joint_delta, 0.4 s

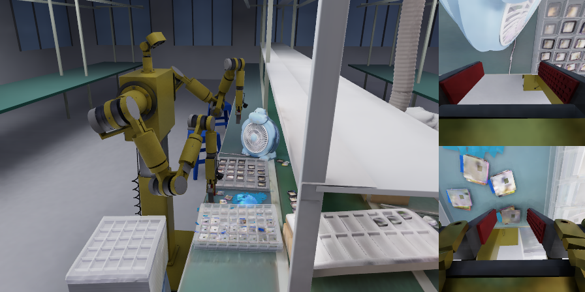R joints -69 93 -154 118 21 -129 -102, 321 -191 35, 1 0 -100, -3 -100 0, 52. L joints -138 -71 116 -116 -59 143 -57, 406 426 218, -2 0 -100, -1 -100 0, 83. Camera 492 -1495 761, -10 93 -34, 99 11 0

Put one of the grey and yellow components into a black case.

R477501505489473520490502
